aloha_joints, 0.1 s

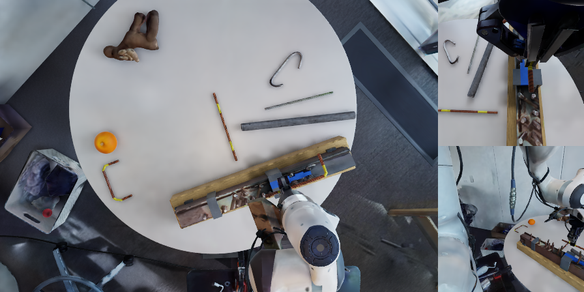R joints -1 6 7 -133 -3 140 77, 517 55 226, 1 -1 -100, -94 -35 -1, 8. Camera 757 231 1100, -13 1 -99, 1 -100 -1
[-0.015, 0.106, 0.122, -2.329, -0.052, 2.451, 1.346, 0.09]

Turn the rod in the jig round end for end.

[-0.017, 0.117, 0.127, -2.306, -0.036, 2.421, 1.329, 0.00]
